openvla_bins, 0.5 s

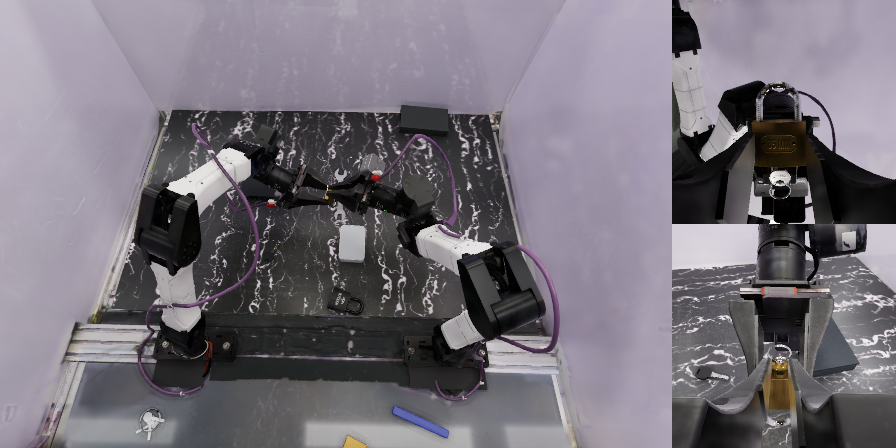R -8 -79 831, -95 -30 7, 31 -88 37, 14. L -25 -68 869, 85 43 31, 30 -87 38, 36. Camera 929, 0 -46 -89

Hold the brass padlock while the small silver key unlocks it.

129 127 126 141 147 169 0 128 127 127 129 130 129 0
